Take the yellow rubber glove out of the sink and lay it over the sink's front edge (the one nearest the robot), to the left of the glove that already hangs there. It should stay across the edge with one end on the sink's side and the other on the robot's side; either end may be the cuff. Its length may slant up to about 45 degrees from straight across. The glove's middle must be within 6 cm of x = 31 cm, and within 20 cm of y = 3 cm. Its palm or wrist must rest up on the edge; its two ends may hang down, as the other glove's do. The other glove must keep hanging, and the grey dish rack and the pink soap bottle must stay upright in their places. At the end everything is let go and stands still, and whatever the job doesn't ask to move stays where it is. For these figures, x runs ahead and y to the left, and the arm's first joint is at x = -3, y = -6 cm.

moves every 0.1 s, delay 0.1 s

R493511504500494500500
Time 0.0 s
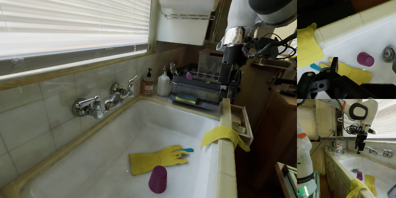C526 R571548359495594468428474436088e654451297

R487521508501488500500
R474539515501478500500
R464554521502471499500
R457565526502465499500
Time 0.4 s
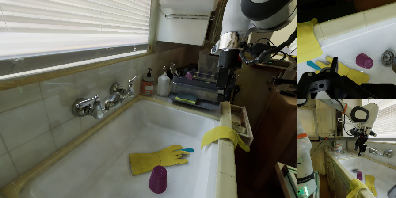C526 R568554360498595468436474427088e648451301

R453571530503462499500
R452573532503461499500
R452572533503460499500
R454572533503459499500
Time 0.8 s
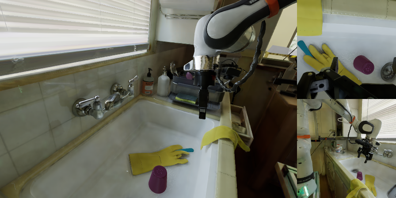C526 R556574365509595471466475409088e628455311

R456573532503459500500
R460574530503463500500
R463574528503468500500
R468570525502475500500
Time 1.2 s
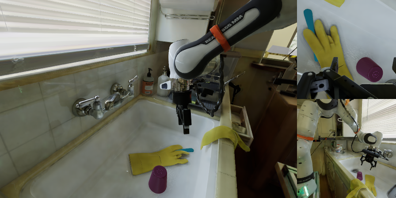C526 R546592371518596477499477403088e610464319

R472566522502480501500
R477557519501484501500
R482550517501487501500
R486539514501490501500
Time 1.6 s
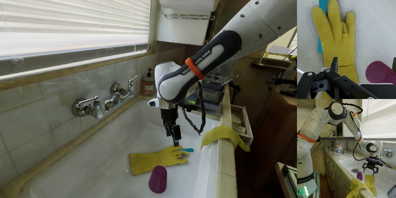C526 R538615376522596483521478405088e595478326

R488532513501492501500
R491519510501494501500
R494510508501496501500
R496503507501497501500
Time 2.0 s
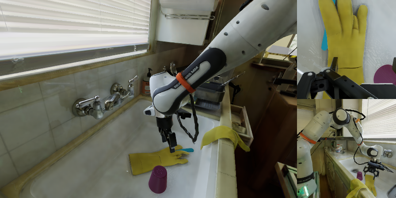C526 R535624378524596484527478406088e590485329

R497500506501497502500
R498499505
R498499505
R499499503
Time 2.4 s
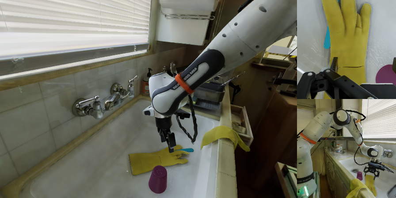C526 R534625379523596485528479406088e590485329

hold
hold
hold
hold
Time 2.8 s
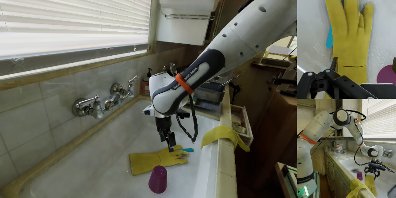C526 R534625380523596486530479407088e590486330

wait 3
R501507502500502499500
R502516505
R502525507500504499500
R501532509500505500500
R499535508500505500500
R496535506500505500500
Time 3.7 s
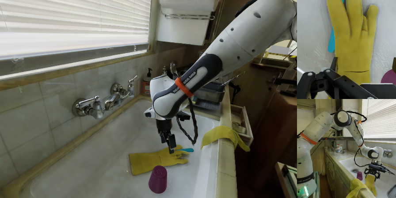C526 R536629381523596486529479406088e589488331

R494532503500504500500
R493529501500504500500
R493525500500504500500
R493522500499504501500
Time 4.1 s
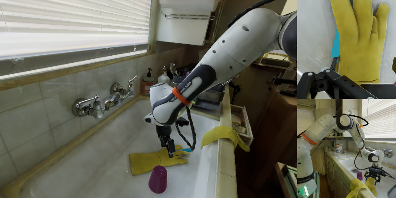C526 R536637382523596486528480406088e587493334

R493518500499504501500
R494516500499504501500
R494512500499504501490
R494510499500504500490
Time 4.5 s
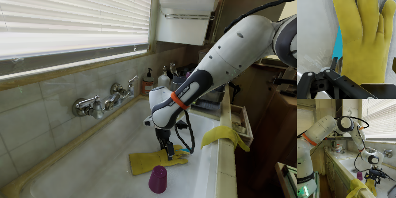C526 R536641383523596486528480406087e586496335

R494508499500504500492
R495507499500504500500
R495506499500504500500
R495506498500504500500
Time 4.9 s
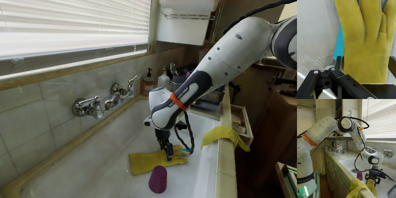C526 R535642383523596486528480406078e586497335

R496505499500504500500
R497504499
R499502499
hold
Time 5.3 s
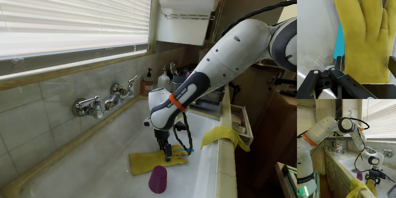C526 R534643383522596485525480405078e585498335

R501500499500500500489
R502500499500499500489
R502499499499500500480
R504499497499500499488
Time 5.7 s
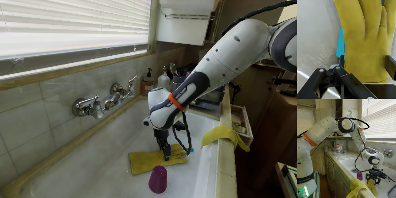C526 R533643383522597485524480405067e585498335

R504498497499501499475
R505498495499502499484
R505496494499503499470
R506494492498504499476
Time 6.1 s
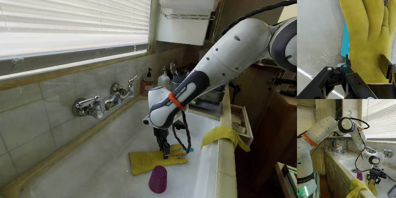C526 R533642384521597486524481405048e585498335

R506493491498505498462
R507492490498506498466
R508490489498505498462
R509489488498505498466
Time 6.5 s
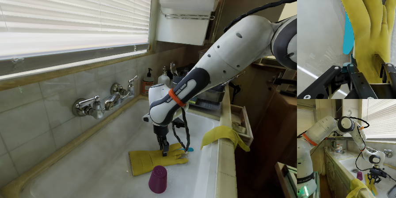C526 R532639385519597486519482404033e586497335

R510485488497504498469
R511481487497503497471
R511473488497502497474
R512465488498501498477
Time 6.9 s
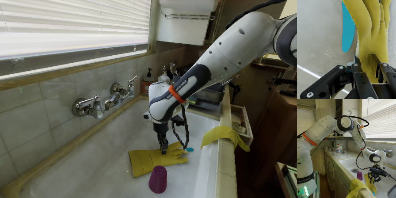C526 R531636385519597484516481403022e587495334

R513452489498500498480
R513440491499500498483
R513434494499500498486
R513432495500500498487
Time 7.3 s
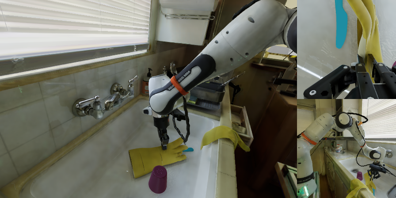C526 R531627384519597483515480403013e589489332

R514439495500500498487
R515447495500499498487
R516463495
R516476496501499497490
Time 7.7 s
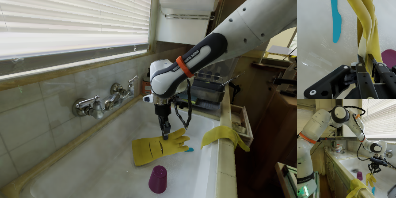C526 R530612383518597482514479403013e593482330

R516485497501499497490
R515489498501499497490
R514490498501499497490
R513489499501499497490
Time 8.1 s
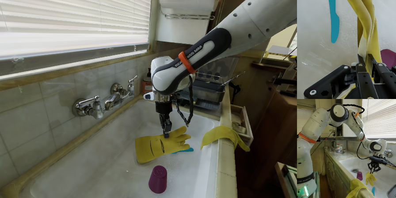C526 R531610383518597481514479403012e595480329

R511489499
R508491499
R504494499
R502498499
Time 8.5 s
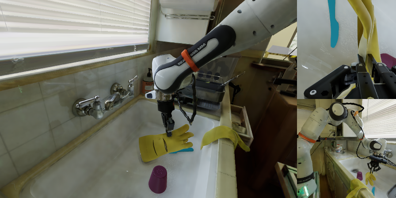C526 R534607383521596482514479403012e596478328

hold
R499502500
R498502501
R498502502
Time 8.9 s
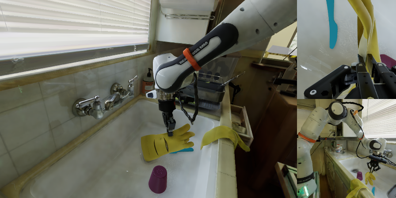C526 R535607382521596482514479403012e597477328

R498502502
R498502502
R498502502
R498502502
R498502502
R498491499
R498481496500502500490
R498465491499503500490
R499451486498504500490
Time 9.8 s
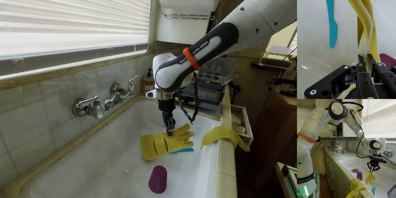C526 R534605382521596482513479403011e597476327

R502436480498506500490
R504426475497507500490
R513425465496510500490
R522428456495512500490
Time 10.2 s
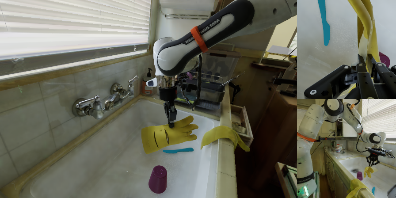C526 R534589378521596480508478403011e603470323

R536443444492521500490
R547457435489529501490
R555475431488533502490
R560487430488534503490
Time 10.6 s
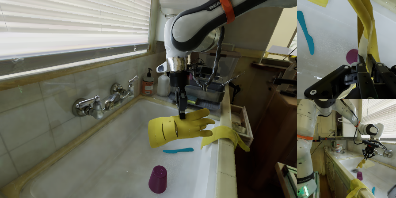C526 R542573365518594470487472405011e615461316

R559494432489532504490
R555497435490530505490
R550499441492528506490
R545499446493528507490
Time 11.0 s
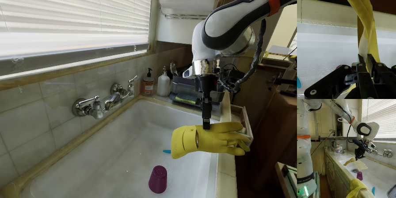C526 R558571348508589455460462417011e632453308

R538505453495526508490
R533511459495526508490
R525519468497519507490
R518525477499512505490
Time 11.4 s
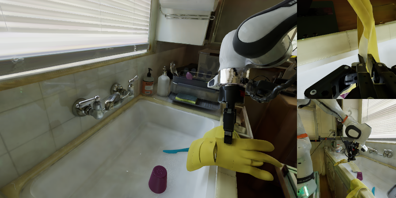C526 R569574336495586449444456430011e646451301

R509527486501507504490
R503527493501504504490
R498524497501502504490
R495522500501501504490
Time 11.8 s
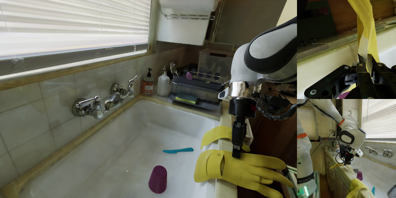C526 R575582330489585449438454437011e650451299

R494518502501500504490
R494515502501500504490
R494510502501500504490
R494507502501500504490
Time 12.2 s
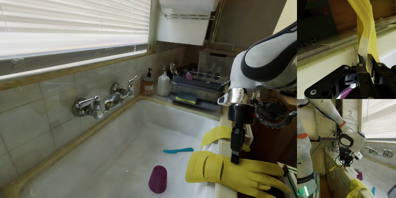C526 R576587330489585449438454437011e647451301

R494506502502500504490
R494506502502500504490
R494505502502500504490
R494505502502500503490
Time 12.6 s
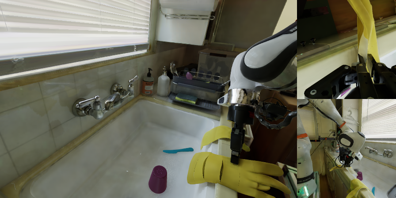C526 R575587330488585449438453437011e647451301

R495505502
R497504502
R498504501
R499503501
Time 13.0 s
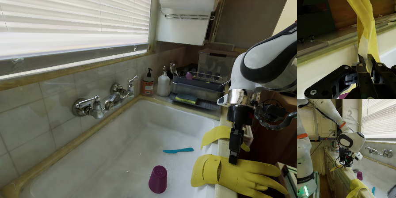C526 R574588330486585449439452436011e647451301

R500502501
hold
hold
hold
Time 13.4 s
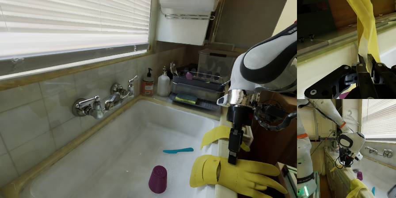C526 R574588330486585450439452436011e646451301

hold
hold
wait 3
R501500499499500500536
R501500499499500500536
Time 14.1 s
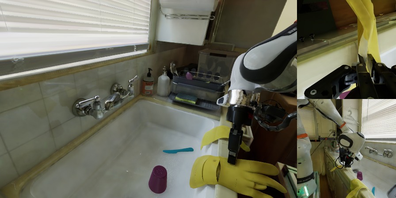C526 R574588330486586450439453436011e646451302

R501500499499500500535
R500497499499500500526
R499493501499500501517
R498490502500500502509
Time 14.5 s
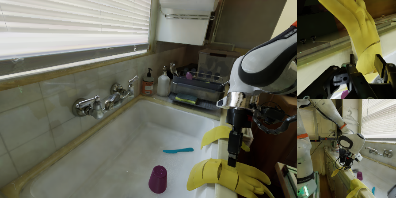C526 R575590330487586450438454436042e645451302

R499484506
R500479509
R500466514
R502456518500500500500
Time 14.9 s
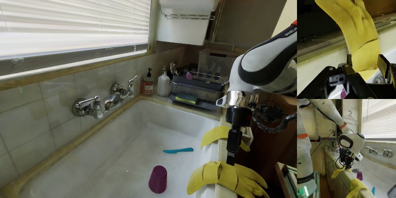C526 R574589331486586451439453436047e645451302

R502446519503499497540
R500441519507499495540
R498443515508499494538
R498446511509499493530
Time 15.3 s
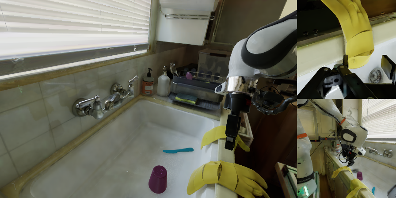C526 R572578337488588454441456433062e650451299

R500455508508500493521
R502462508507500493513
R506473506504501494500
R509482505502501495500
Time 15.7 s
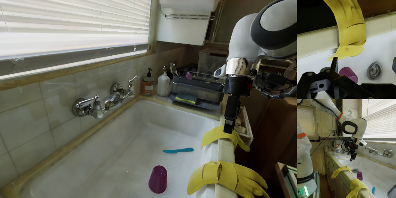C526 R568567338491592461441464428088e655451295

R511488504501502495500
R512490504500502495500
R512491503500502495500
R511490503500502496500
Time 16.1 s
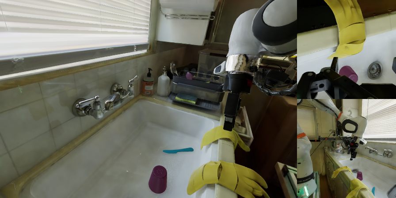C526 R568565339492592462441465428088e655451294

R508491503501501497500
R505493502
R503496500
R501499499
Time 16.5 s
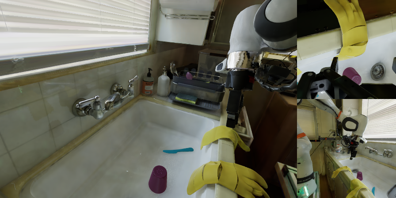C526 R570563340495593462439467428088e656451293

hold
hold
R500502500
R500502500
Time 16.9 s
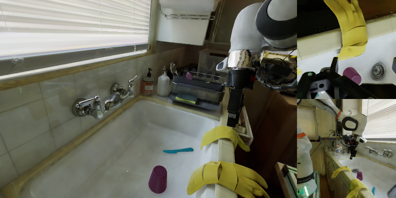C526 R570562340495593463439468428088e657451293

R500502500
R500502500
R500502500
R500502500
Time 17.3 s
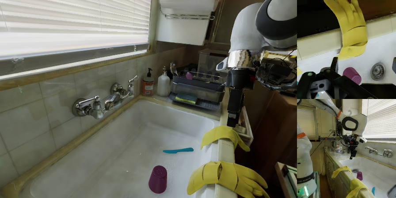C526 R570562340495593463439468428088e657451293

R500502500
hold
hold
hold
